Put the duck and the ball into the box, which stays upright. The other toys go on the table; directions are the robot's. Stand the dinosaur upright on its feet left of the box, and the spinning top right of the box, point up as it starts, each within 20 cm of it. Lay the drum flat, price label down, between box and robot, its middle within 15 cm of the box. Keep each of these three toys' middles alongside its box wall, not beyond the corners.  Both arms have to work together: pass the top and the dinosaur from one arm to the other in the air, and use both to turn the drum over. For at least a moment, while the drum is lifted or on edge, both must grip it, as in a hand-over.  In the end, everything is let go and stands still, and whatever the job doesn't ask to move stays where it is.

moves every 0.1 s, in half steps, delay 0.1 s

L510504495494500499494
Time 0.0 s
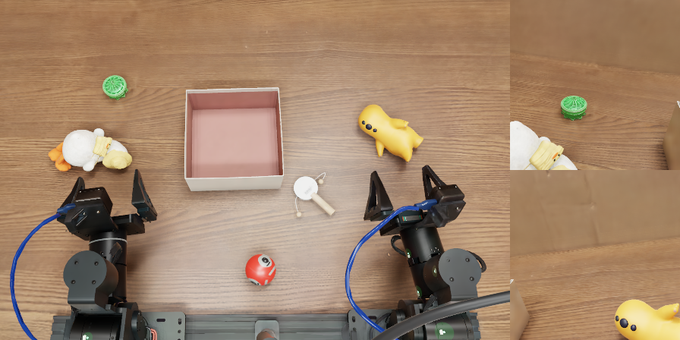C571 R558679307483506598597517516093 L437682306488511599599491513094

L521508489488500497494
L538502476479496497495
L547486465475490494500
L544480461472482492500
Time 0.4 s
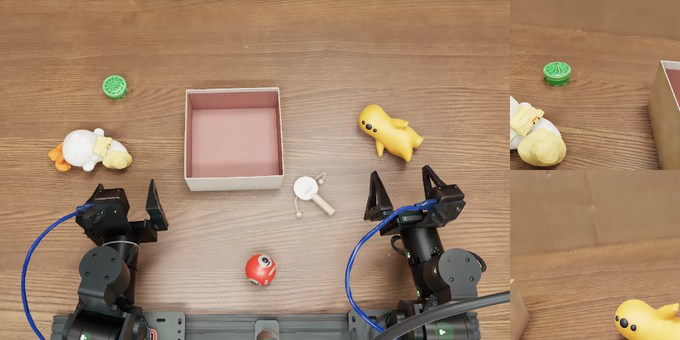C571 R558679307483506598597517516093 L445689303496526596600494506087

L530484462470472491500
L503474479487466490500
L512470484493466484500
L530476478485470482500
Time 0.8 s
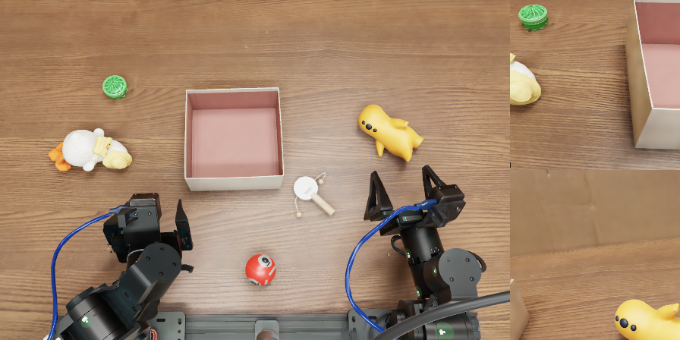C571 R558679307483506598597517516093 L454692296493548587600500507086

L532478486491476480500
L543478486490476473500
L554486476480480474500
L550486486486484477500
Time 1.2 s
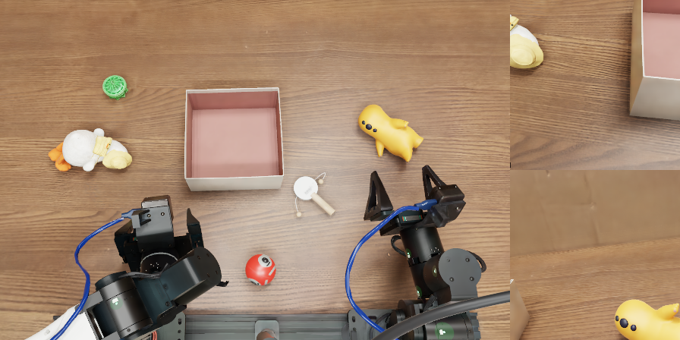C571 R558679307483506598597517516093 L459693291487560579599503514086

L561496481480484474500
L568504469471488478500
L559502475476492481500
L564508471470492480500
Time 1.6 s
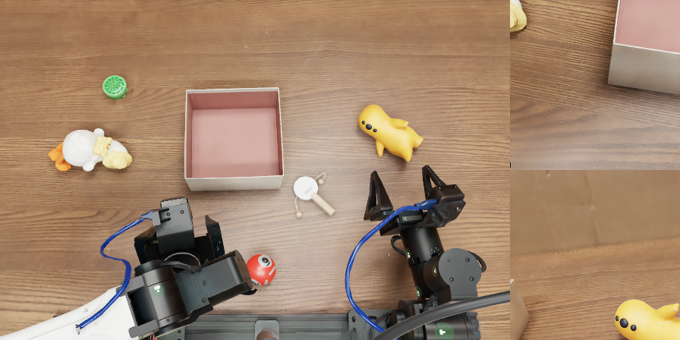C571 R558679307483506598597517516093 L467694287486571569598500519086

L569510462464492483500
L562504470472494485500
L566512465467496485500
L570512458462496486500
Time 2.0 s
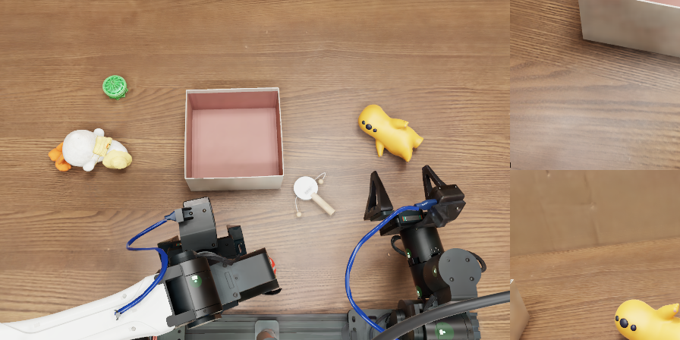C571 R558679307483506598597517516093 L476697283487582556597500523086

L560508466469498489500
L562510463467496489500
L563510461464496490500
L563508465468498490500
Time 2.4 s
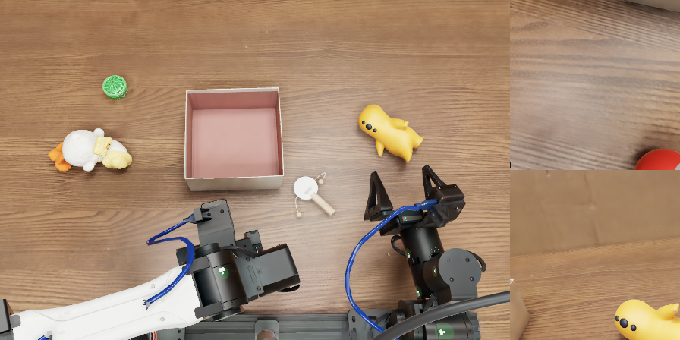C571 R558679307483506598597517516093 L484699278489591541597500525086

L556508466470498491500
L549506469473498491500
L547504472475498492500
L541502475479500492500
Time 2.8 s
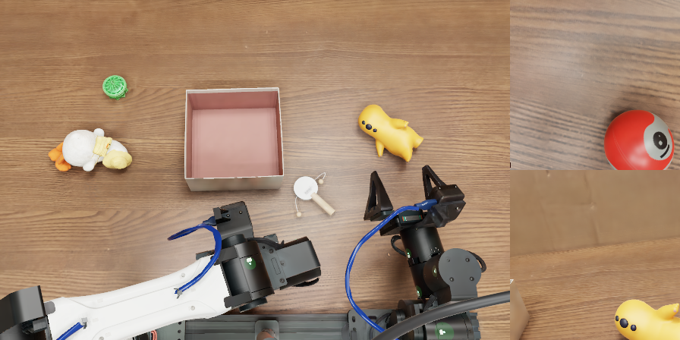C571 R558679307483506598597517516093 L492702273491596527597501526086

L536500479483500494500
L528500484487500494500
L527498486489498496500
L527498486489498496500
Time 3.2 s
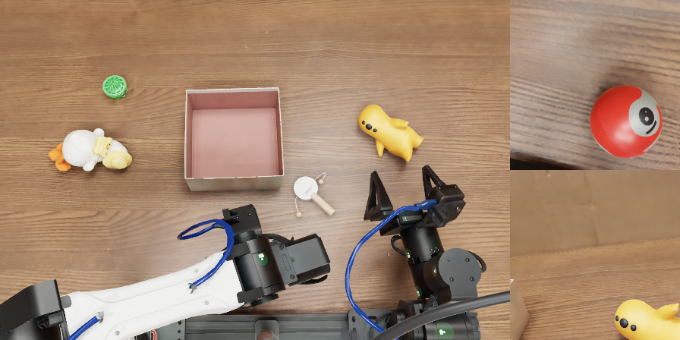C571 R558679307483506598597517516093 L495703271493598519597502526086

L529498487489498496500
L527498486489500496500
L522496490492500498500
L519496492495500497500
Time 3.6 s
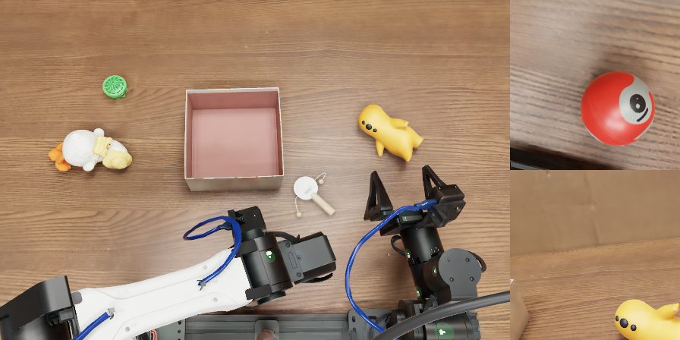C571 R558679307483506598597517516093 L498703269494599514597502526086

L515494495
L514494497
L513494498
L513494498
